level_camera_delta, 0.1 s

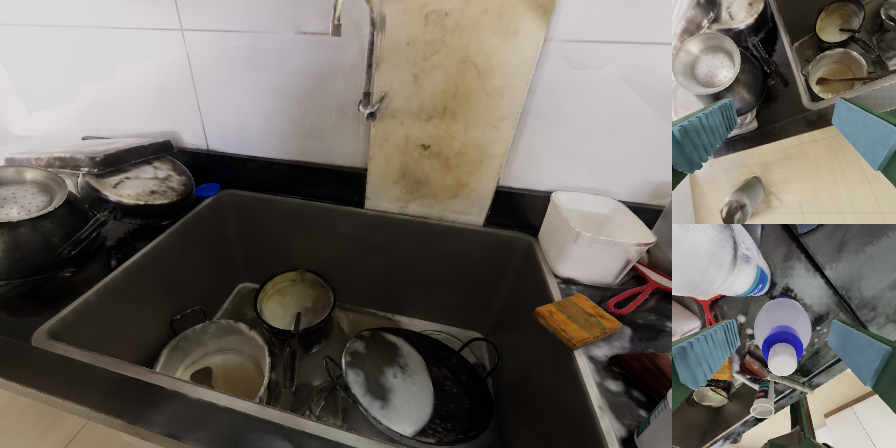R 662 224 244, 0 100 -1, 49 -1 -87, 82. L -468 207 283, 0 83 55, 78 34 -52, 86. Base. Camera 760, 1 56 83, 100 -1 0

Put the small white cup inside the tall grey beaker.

R493456499500500500499 L500500500 B500500500
